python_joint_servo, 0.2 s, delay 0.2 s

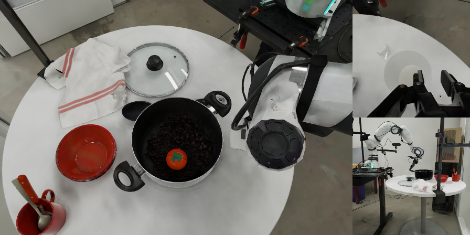R joints -2 50 25 -99 -9 111 34, 455 214 98, -57 -3 -82, 11 99 -11, 33. Camera 819 209 663, -31 -33 -89, -73 69 0
arm.servo_j([-0.031, 0.865, 0.431, -1.722, -0.164, 1.936, 0.602])
arm.gripper.move(0.033)

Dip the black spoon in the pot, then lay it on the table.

arm.servo_j([-0.013, 0.817, 0.462, -1.707, -0.326, 1.784, 0.362])
arm.gripper.move(0.034)
